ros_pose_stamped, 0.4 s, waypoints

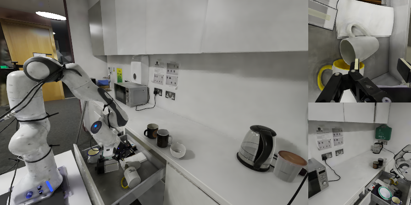R 424 -157 -48, 53 3 -85, 85 -7 53, 67. Camera 74 -788 571, 64 70 -31, 74 -67 4
pose: {position: {x: 0.4243, y: -0.1573, z: -0.0479}, orientation: {x: 0.699, y: 0.660, z: 0.211, w: 0.177}}
gripper: {position: 0.0668}

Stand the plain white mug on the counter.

pose: {position: {x: 0.4305, y: -0.1643, z: -0.0784}, orientation: {x: 0.681, y: 0.682, z: 0.188, w: 0.189}}
gripper: {position: 0.0662}
